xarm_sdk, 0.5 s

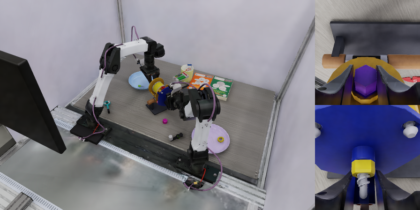R 284 -15 100, 48 84 -25, 87 -49 0, 23. L 361 120 131, 0 1 -100, 87 -49 0, 24. Camera -623 -412 1006, 65 33 -69, 45 -89 0
right.set_servo_cartesian([284.3, -14.6, 99.8, 179.3, -75.3, 61.0])
right.set_gripper_position(225)
left.set_servo_cartesian([360.8, 119.6, 131.5, -179.7, -0.2, 60.4])
left.set_gripper_position(235)

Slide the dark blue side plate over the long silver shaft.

right.set_servo_cartesian([285.7, -12.4, 99.6, 179.8, -75.2, 60.9])
right.set_gripper_position(0)
left.set_servo_cartesian([361.7, 121.6, 131.5, -179.7, -0.3, 60.6])
left.set_gripper_position(0)
